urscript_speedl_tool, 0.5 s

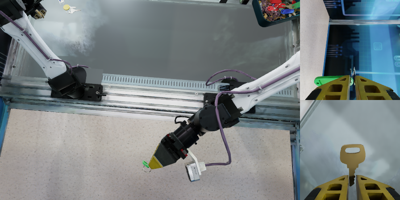R -472 739 530, 6 100 3, 77 -6 64, 6. L 6 519 -60, -77 3 -64, -2 -100 -2, 5. Camera 752, 0 98 20, 100 0 0

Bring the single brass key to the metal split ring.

speedl(in_tool([-0.015, 0.001, -0.018, -0.01, 0.00, 0.00]), a=5) # right
rq_move(255) # right
speedl(in_tool([0.000, 0.000, 0.000, 0.00, 0.00, 0.00]), a=5) # left
rq_move(255) # left
